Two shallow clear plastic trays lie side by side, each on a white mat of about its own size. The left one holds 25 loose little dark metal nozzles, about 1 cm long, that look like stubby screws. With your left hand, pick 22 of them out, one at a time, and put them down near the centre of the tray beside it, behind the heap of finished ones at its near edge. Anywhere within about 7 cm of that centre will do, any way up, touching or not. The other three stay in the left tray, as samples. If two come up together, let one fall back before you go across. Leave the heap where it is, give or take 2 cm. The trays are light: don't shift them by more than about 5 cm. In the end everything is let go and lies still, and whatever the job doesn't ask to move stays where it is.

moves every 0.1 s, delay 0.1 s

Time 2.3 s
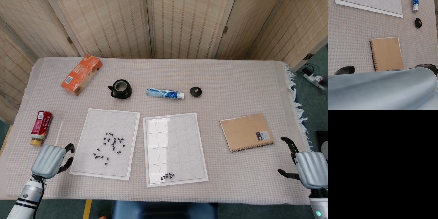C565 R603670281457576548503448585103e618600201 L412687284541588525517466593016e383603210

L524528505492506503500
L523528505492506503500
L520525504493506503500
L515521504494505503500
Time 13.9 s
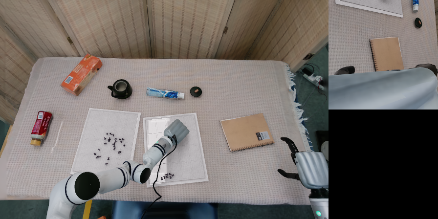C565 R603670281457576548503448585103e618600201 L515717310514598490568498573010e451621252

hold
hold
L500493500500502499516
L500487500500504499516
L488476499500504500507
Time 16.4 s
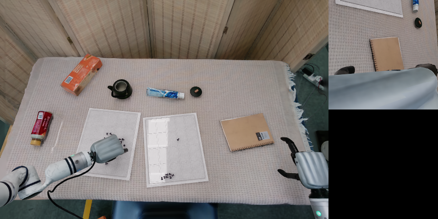C565 R603670281457576548503448585103e618600201 L450700286513598483585497552015e399597240

L476518490499503500500
L478520492
L482519492500502500500
L487515493500502499500
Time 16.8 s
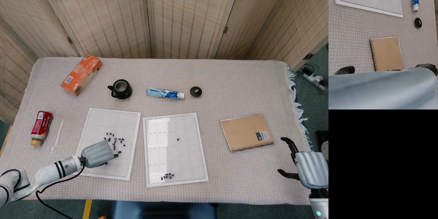C565 R603670281457576548503448585103e618600201 L440707283512598482587498549015e398604238

L493514495499502499500
L496514497499502500500
L497512497500502500500
L498510497500502500500
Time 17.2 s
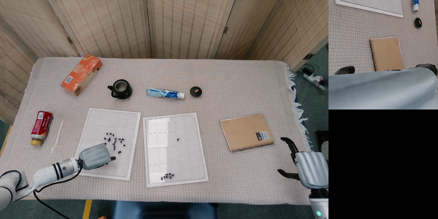C565 R603670281457576548503448585103e618600201 L436712282512598482588498547015e399611236

L498509497
L499506498
L500506498
L500507499
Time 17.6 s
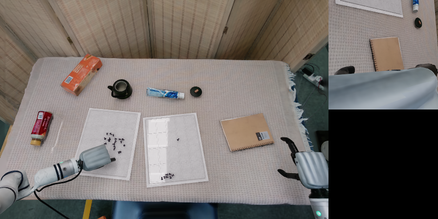C565 R603670281457576548503448585103e618600201 L436714281512598482589498545015e400615236

L500509498
L500506498
L501503498
hold
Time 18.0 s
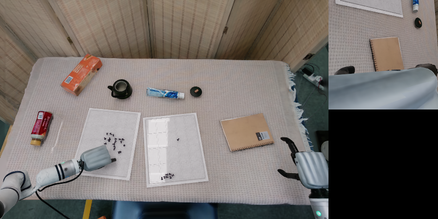C565 R603670281457576548503448585103e618600201 L436717281512598482589498545015e401617235

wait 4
L500501499499500500495
L500502499499501500495
L500502500500501500495
L500503500500500500495
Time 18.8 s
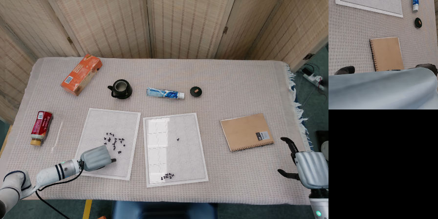C565 R603670281457576548503448585103e618600201 L436717281512597481589497545015e401618235

L500502499500500500495
L499502499500500500495
L499494499500500500495
L499487499500500500495
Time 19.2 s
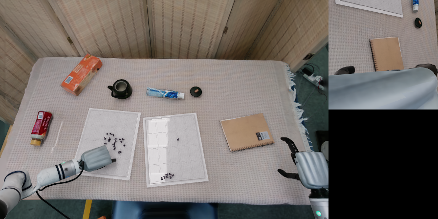C565 R603670281457576548503448585103e618600201 L436717281513597481589497545010e401617236

L512471514501500499495
L524459527501499499509
L518471521
L504490508
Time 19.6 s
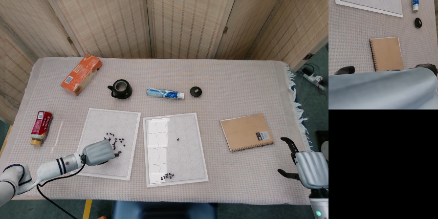C565 R603670281457576548503448585103e618600201 L442707286514597481589496545010e401608239

hold
hold
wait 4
L520486505500498500500
L540474510500496501500
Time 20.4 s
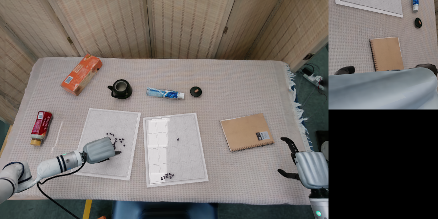C565 R603670281457576548503448585103e618600201 L443705287513597482589497546010e401604240

L552465514501495499500
L549467512500495500500
L543480510499495500500
L538492509500496500500
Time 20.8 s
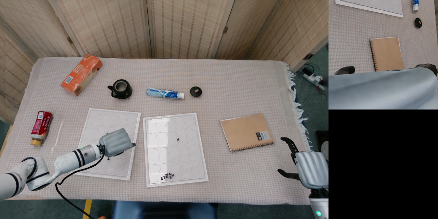C565 R603670281457576548503448585103e618600201 L462693293513598484586497552010e404593244

L533499505499496500500
L536501504498497499500
L538503506499496499500
L536504505499496499500
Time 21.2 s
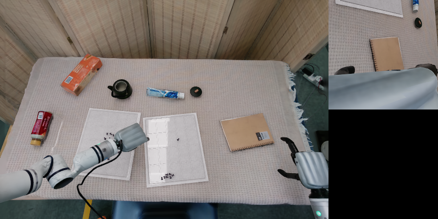C565 R603670281457576548503448585103e618600201 L475692297512598486583497556010e408594247

L537506502498496498500
L537507505499497499500
L537506505499497498500
L535508506500497499500
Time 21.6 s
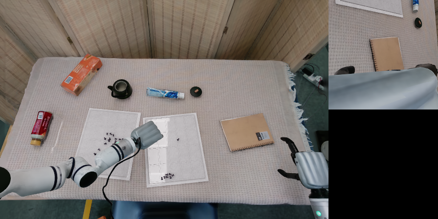C565 R603670281457576548503448585103e618600201 L489694300513598487580497561010e416599252

L534512506499496500500
L533512505499497499500
L533514505500497499500
L532518506500496500500
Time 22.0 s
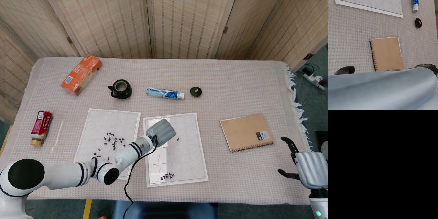C565 R603670281457576548503448585103e618600201 L502698303514598487576497565010e430603256

L531518504500497500500
L526520503500497500500
L521521503
L518519501500498500500
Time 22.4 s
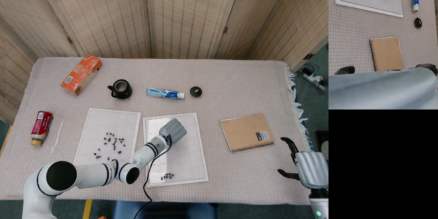C565 R603670281457576548503448585103e618600201 L512706306515598489573497568010e442610256

L514515500
L512511499500498500500
L507510500
L505510499499498500500
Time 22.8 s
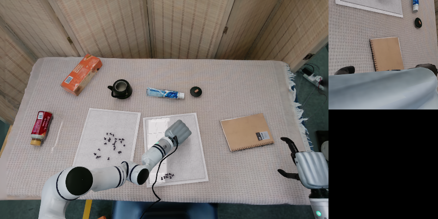C565 R603670281457576548503448585103e618600201 L517711307514598490571497570010e449616254

L503509499
L504508499500498500500
L504508499
L504508498
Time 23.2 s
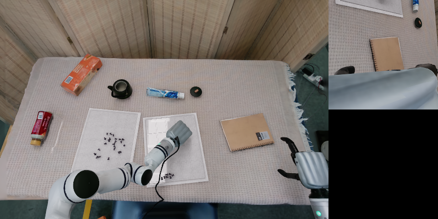C565 R603670281457576548503448585103e618600201 L518714308514599490570497572010e451619253

L503507499500499499500
L502505498
L500502498
hold
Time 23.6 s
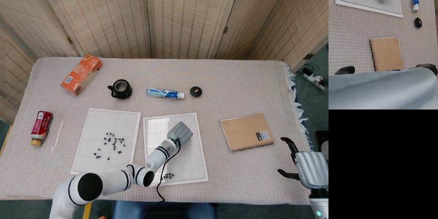C565 R603670281457576548503448585103e618600201 L519716307514599491569497572010e453622252

hold
hold
hold
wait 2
L500494500499498500518
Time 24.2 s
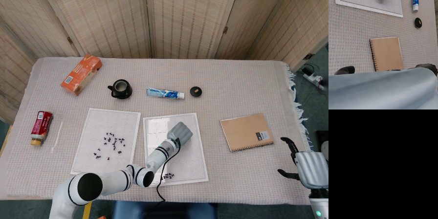C565 R603670281457576548503448585103e618600201 L519717307515598490569497572010e452621252

L500487500499498499518
L491475499499498498509
L479468496499498498505
L463465495500497498500
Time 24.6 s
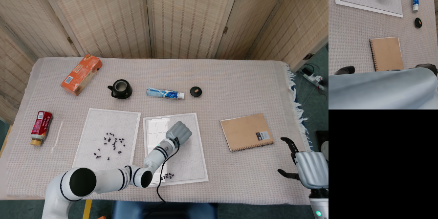C565 R603670281457576548503448585103e618600201 L516710306517598489567497574017e448615254

L453467492500497499500
L448469491499497499500
L449468491
L454481492500498499500
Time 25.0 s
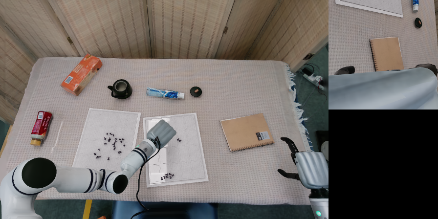C565 R603670281457576548503448585103e618600201 L499696301520597488564496577017e432602256

L460493493500498499500
L462500491499498500500
L474500495
L474502495499499500500
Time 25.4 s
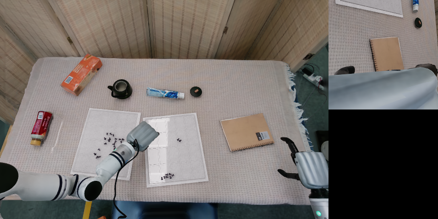C565 R603670281457576548503448585103e618600201 L483693298521597488562496578017e417597252

L469504492499499499500
L461506491
L474504493499499500500
L475506494499498500500
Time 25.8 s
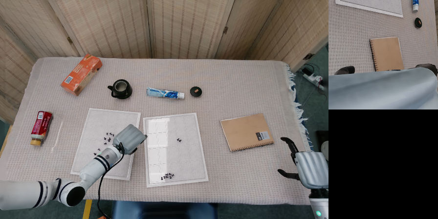C565 R603670281457576548503448585103e618600201 L472694295523597488561496579017e408597247

L470508492
L462511492499498500500
L473507495
L473510495
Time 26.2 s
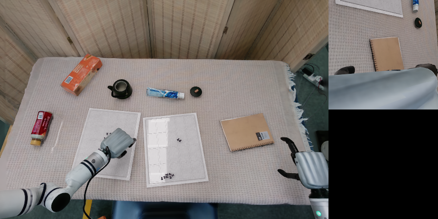C565 R603670281457576548503448585103e618600201 L460696292525596487559495581017e401598241

L471513493500499500500
L463517492499498501500
L476511495
L478515496500499501500
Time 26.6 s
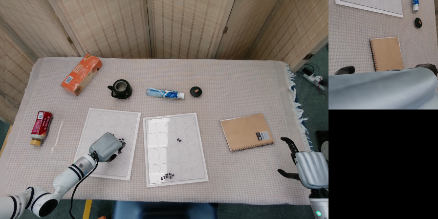C565 R603670281457576548503448585103e618600201 L449701289526596487558496581017e396600236

L477519495
L477522492499499500500
L483517494
L490510497
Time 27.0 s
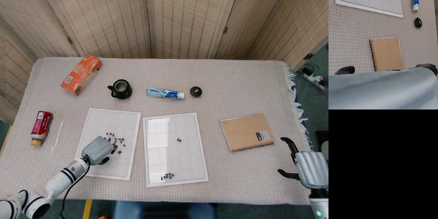C565 R603670281457576548503448585103e618600201 L441707288526596487556496582017e395605233

L494511498499499499500
L497512498
L497513497
L499511498
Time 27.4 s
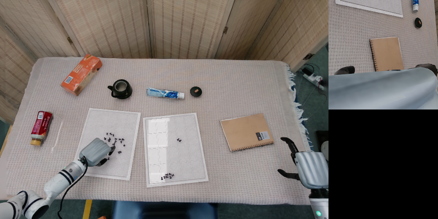C565 R603670281457576548503448585103e618600201 L438712287528595487555496583017e395608232

L499509498500499500500
L500506498
L500506499
L500507500
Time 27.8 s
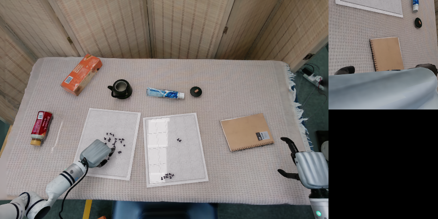C565 R603670281457576548503448585103e618600201 L437714287528595487555496584017e395611232

L501509499
L501506498
L501503498
L501502499
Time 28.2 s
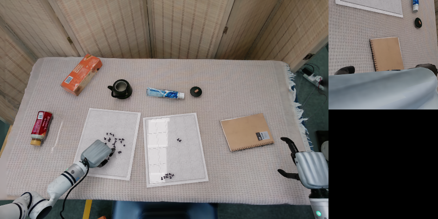C565 R603670281457576548503448585103e618600201 L437716287528595487554496584018e396613232

L501502499
L501501499
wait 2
L501502499499500500495
L501503499499500500495
L500503500500500500495
L500503500500500500495
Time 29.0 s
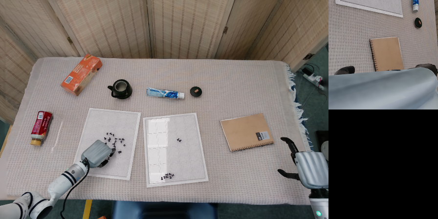C565 R603670281457576548503448585103e618600201 L437717287528595487554496584017e396614232

L499503499500500500495
L499502498499500500495
L499494498499508500495
L499486499500516500495
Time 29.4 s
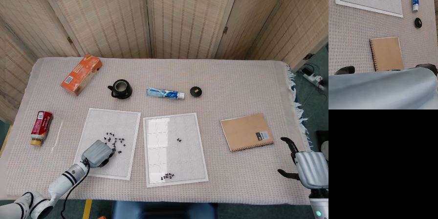C565 R603670281457576548503448585103e618600201 L438717286529595485556496583010e397614232

L504478505503520502495
L513474507503520501495
L511482506502511500509
L500494505501503501500
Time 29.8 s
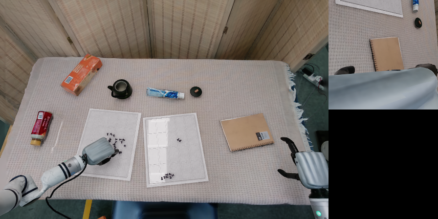C565 R603670281457576548503448585103e618600201 L442709287525595480575494566010e399608238

L498500501
hold
hold
hold
